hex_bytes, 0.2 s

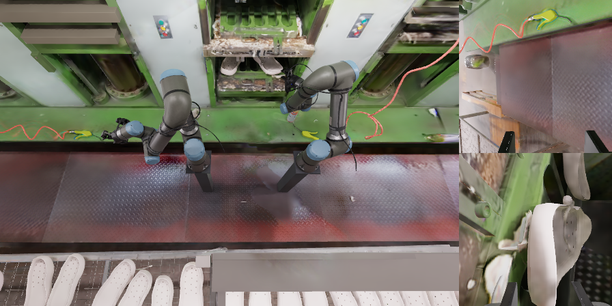R 389 1245 1141, -47 36 80, -20 -93 30, 47. L -726 1182 575, -77 63 9, 63 78 -2, 61. Camera 1663, 0 92 38, 100 0 0

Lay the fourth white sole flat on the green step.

8038048698008008007938008008008008008004BB
